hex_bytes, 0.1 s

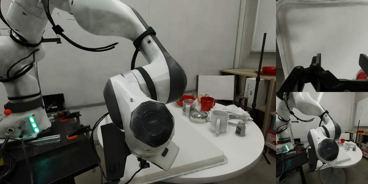R -17 341 485, -10 66 75, -16 -75 64, 69. Camera 459, -2 28 96, 100 5 0

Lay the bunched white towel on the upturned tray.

7FC89585F8558137FE38E
